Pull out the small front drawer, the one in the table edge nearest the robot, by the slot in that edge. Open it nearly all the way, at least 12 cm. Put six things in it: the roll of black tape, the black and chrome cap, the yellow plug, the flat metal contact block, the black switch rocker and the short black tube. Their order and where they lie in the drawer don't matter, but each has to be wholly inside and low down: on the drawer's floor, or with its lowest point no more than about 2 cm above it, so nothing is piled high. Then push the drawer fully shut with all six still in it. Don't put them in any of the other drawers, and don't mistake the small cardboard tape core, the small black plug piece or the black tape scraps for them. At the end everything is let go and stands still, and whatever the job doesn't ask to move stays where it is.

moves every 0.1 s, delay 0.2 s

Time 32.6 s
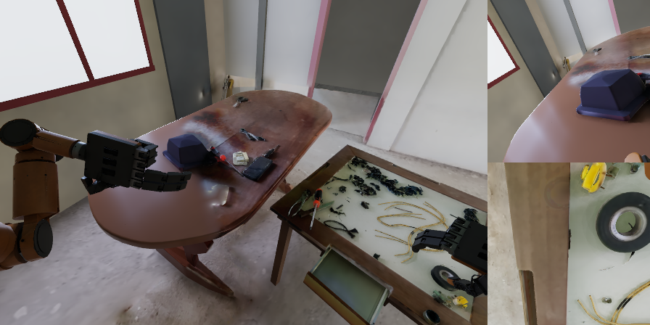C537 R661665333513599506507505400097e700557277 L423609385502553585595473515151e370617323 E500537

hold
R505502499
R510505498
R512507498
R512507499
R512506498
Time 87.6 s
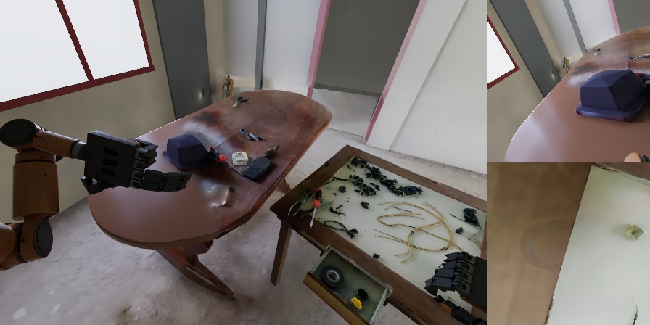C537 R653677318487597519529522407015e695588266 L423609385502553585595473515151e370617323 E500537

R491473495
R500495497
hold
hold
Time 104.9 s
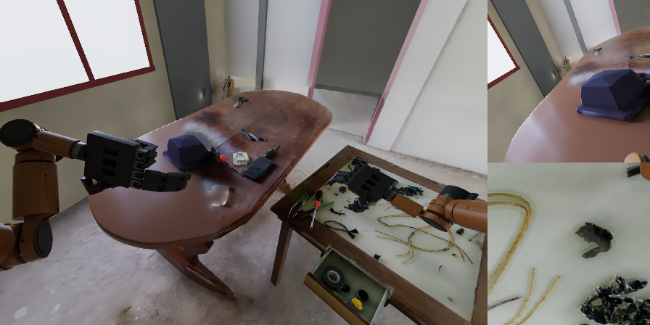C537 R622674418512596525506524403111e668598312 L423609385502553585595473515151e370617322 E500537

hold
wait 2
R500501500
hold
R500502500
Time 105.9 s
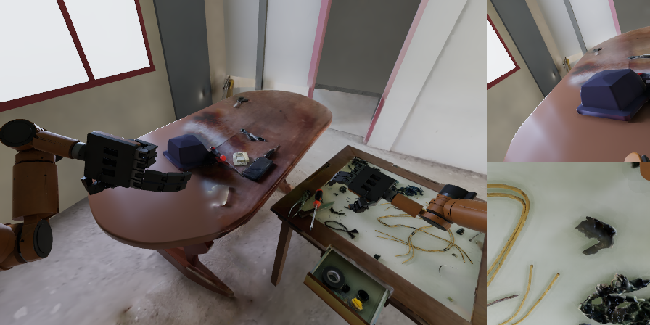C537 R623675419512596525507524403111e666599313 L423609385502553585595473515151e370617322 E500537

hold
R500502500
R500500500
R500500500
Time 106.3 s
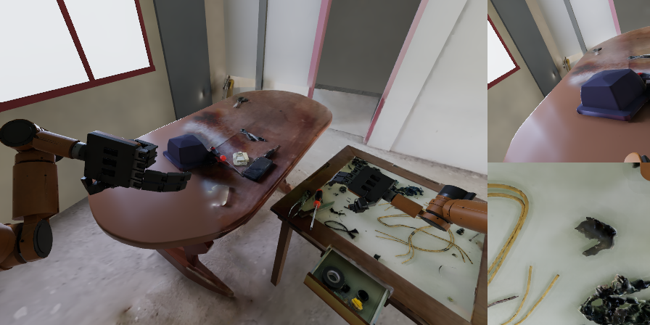C537 R623676419512596525507524403110e665600313 L423609385502553585595473515151e370617322 E500537

hold
hold
hold
hold
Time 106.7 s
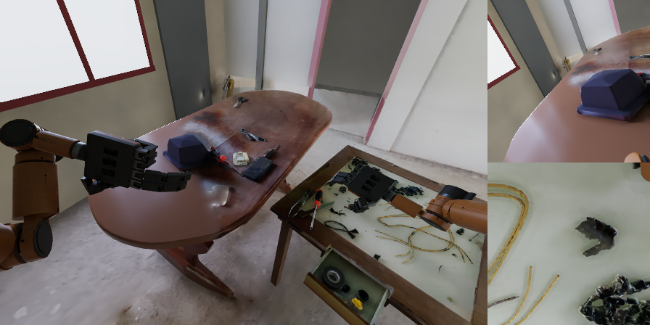C537 R623676419512596525507524403110e666600313 L423609385502553585595473515151e369617322 E500537

hold
R503500497500507500500
R506500495500514500500
R507499492499516501500
R507500491499515501500
R506500491500515502500
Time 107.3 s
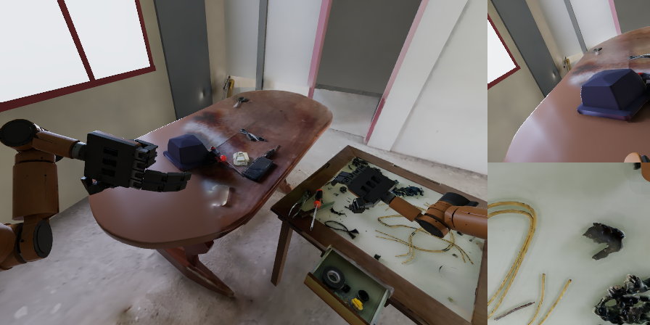C537 R625676418517596524493525403110e670601308 L423609385502553585595473515151e370617322 E500537

R505500492500516502500
R505502491499516501500
R504502490499515502500
R503502490499515503500
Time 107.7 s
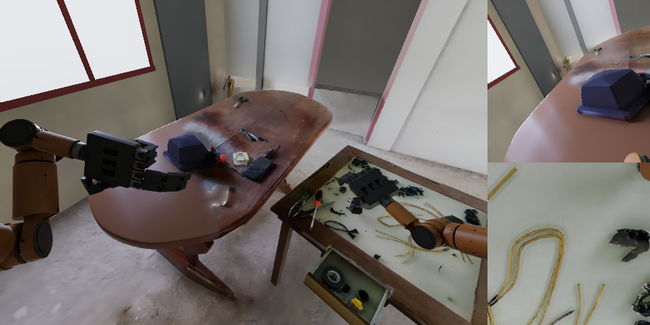C537 R628675415522596519470526408110e672608299 L423609385502553585595473515151e370617322 E500537

R504501490499516501500
R503501489500516501500
R501502490500515502500
R503502490499515502500
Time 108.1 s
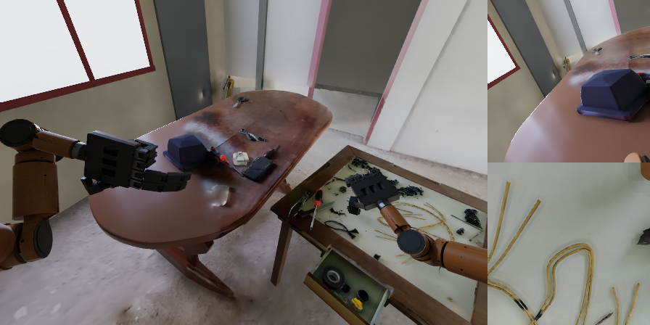C537 R631675411526596513446526420110e664619291 L423609385502553585595473515151e370617322 E500537

R503501490500515502500
R502501490500515501500
R502501490500516501500
R501501490500516501500
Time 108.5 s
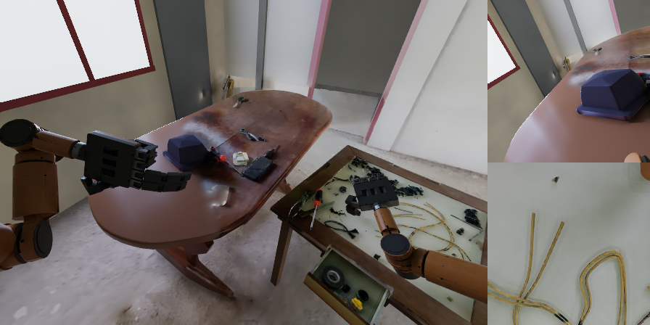C537 R634676406528596506428525435110e653626288 L423609385502553585595473515151e370617322 E500537

R501501490500515501500
R501500489500515501500
R502500489500515500500
R500500495500508500500
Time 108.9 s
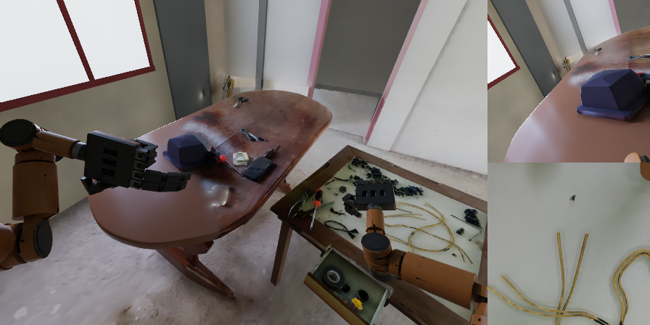C537 R635676401528596499414524454110e641630290 L423609385502553585595473515151e370617322 E500537

hold
R500494500
R500489500
R500473500500500501460
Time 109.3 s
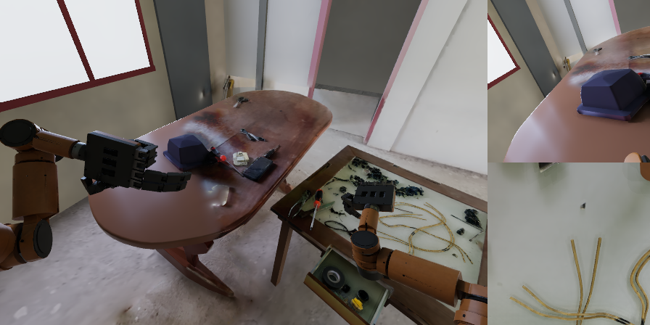C537 R635675400528596497412525460110e636630291 L423609385502553585595473515151e370617322 E500537

R500458500500500500460
R500475501501500500495
R500495501
hold
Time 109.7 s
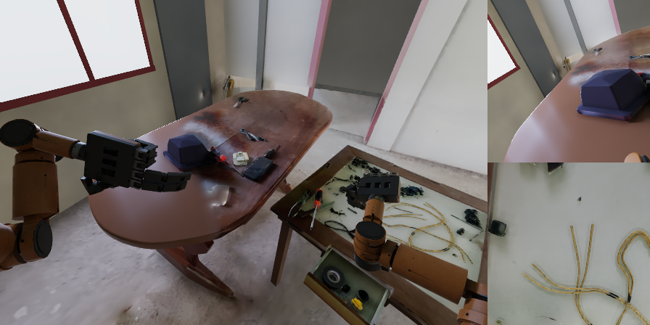C537 R635663400528596497412524460068e638630291 L423609385502553585595473515151e370617322 E500537

hold
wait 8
R499498502501499500500e501499501
R496491509504497500500e504498503
R493482517507495500500e508495506
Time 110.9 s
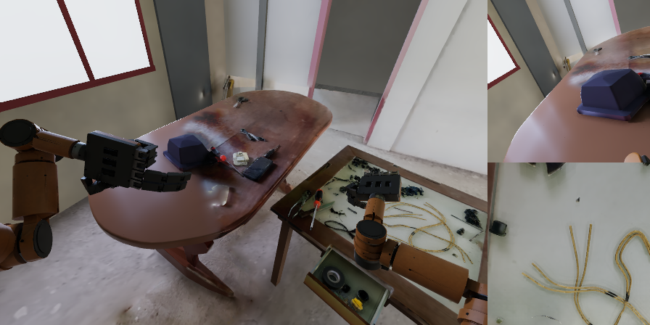C537 R635663401528596498412525460066e639630292 L423609385502553585595473515151e370617322 E500537

R489475523510492500500e512493509
R484468527513489500500e516491510
R481465527513487500500e519488512
R476464527513484499500e522485513
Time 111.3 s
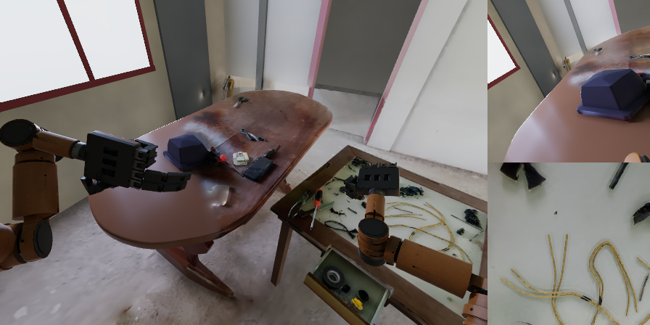C537 R630652410526595516417531454066e644627295 L423609385502553585595473515151e370617322 E500537

R470464524513481499500e524483514
R468469518511480499500e525481513
R466476513509479498500e525479513
R466486506506478497500e526477512
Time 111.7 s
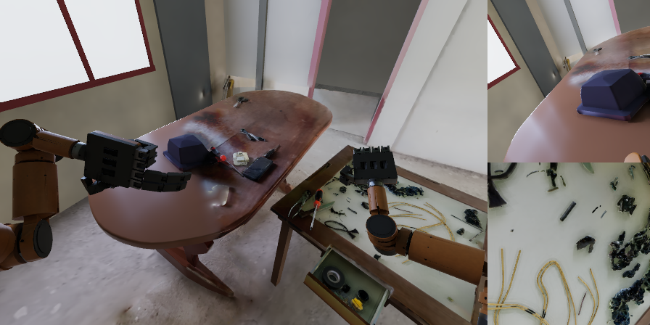C537 R616637421518590541432541439066e654620300 L423609385502553585595473515151e370617322 E500537

R469496500503477496500e527475510
R476507494499479496500e526474508
R485517488496481495500e525473506
R492525484493482494500e524473504
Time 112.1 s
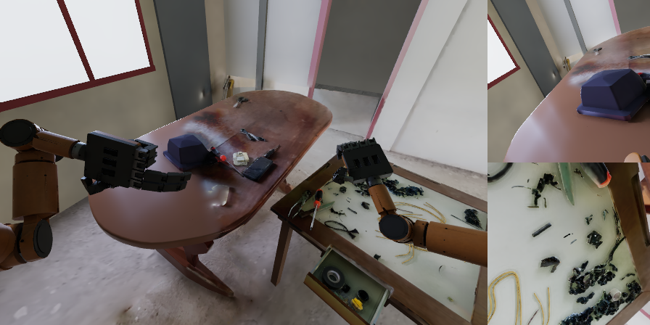C537 R603635421506587549454546424066e664611304 L423609385502553585595473515151e370617322 E500537

R501531481490484494500e523473503
R510534480489488494500e520475501
R518536479488490494500e518476500
R523535479488493495500e516478499
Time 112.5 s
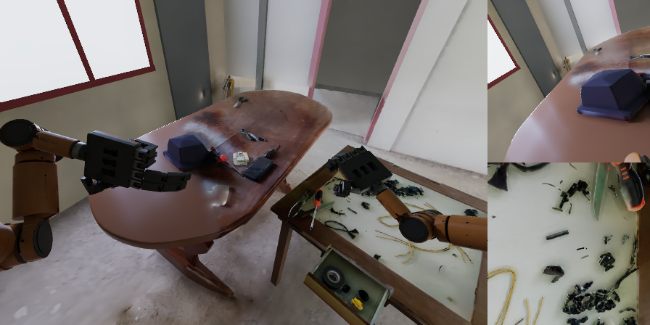C537 R601649412500593536482535408066e675598305 L423609385502553585595473515151e370617322 E500537

R526532480489495495500e514480498
R525527482489497496500e512483497
R524521485491498496500e510486497
R518514489494499498500e507490498
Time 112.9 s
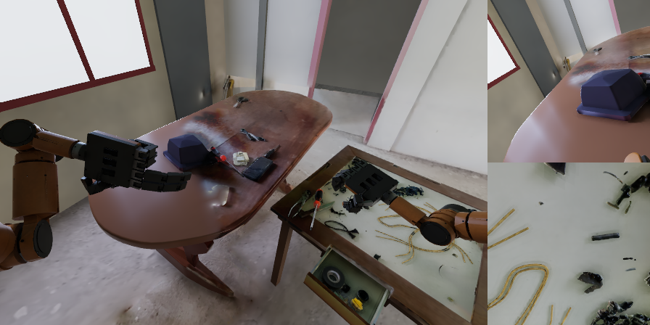C537 R609662404503598520491520402066e680591305 L423609385502553585595473515151e370617322 E500537

R511508494497500499500e504494499
R504503498e501498500
hold
hold
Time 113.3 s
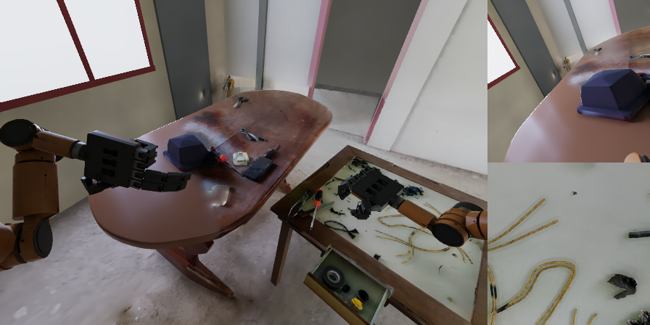C537 R616667400506599512493513401066e683587304 L423609385502553585595473515151e370617322 E500537

hold
hold
R503501505501499499522
R505503510502498498522
R506503511503498498506
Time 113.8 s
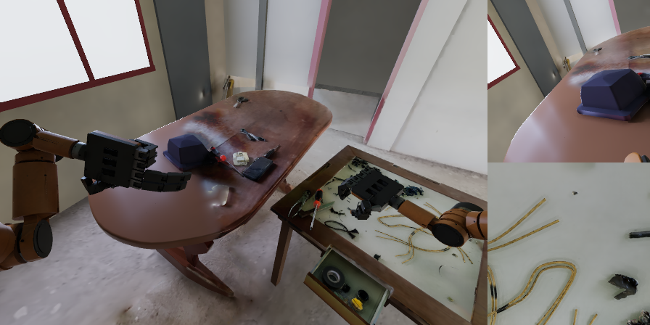C537 R616667400506599512494513401074e682587305 L423609385502553585595473515151e370617322 E500537

R506503512503498498500
R504503508
R504502507502498499522
R505503509502497499522
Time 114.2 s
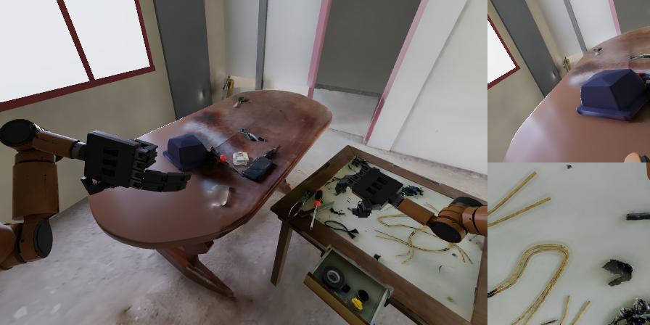C537 R619669405508598516497517401089e680588307 L423609385502553585595473515151e370617322 E500537

R505503510502498498506
R505503510502499498500
R504503508502498499500
R502501505
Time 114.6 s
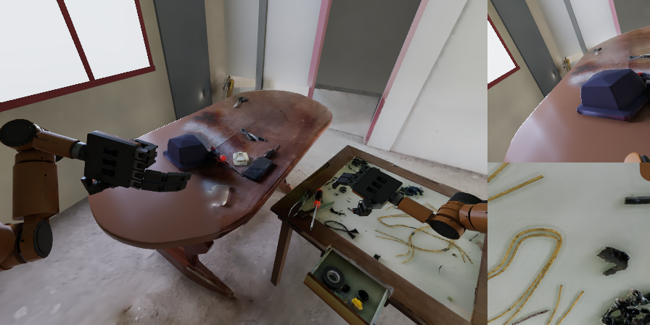C537 R621670409510598519500520402111e678589309 L423609385502553585595473515151e370617322 E500537

R502502505501499499500
R503502506
R503502505501499499500
R503502505
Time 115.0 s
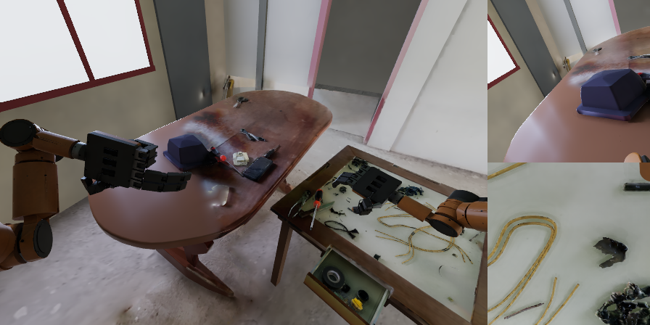C537 R623671412510597521502521402111e675590311 L423609385502553585595473515151e370617322 E500537

R502502505501499499500
R502502504
R502502503501499499500
R501501503
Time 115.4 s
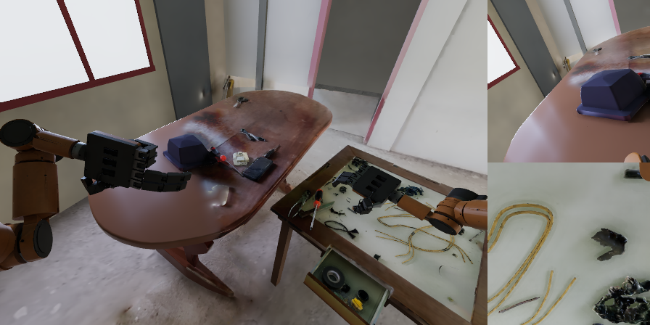C537 R624672413511597523504522403111e674591312 L423609385502553585595473515151e370617322 E500537

R501501503
R501501503
R501501502501499499500
R501501502
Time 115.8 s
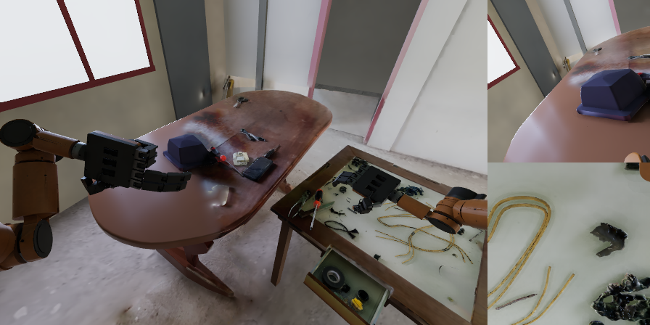C537 R624672415512596524505523403111e672592313 L423609385502553585595473515151e370617322 E500537

R501501502
R501501502
R501501502
hold
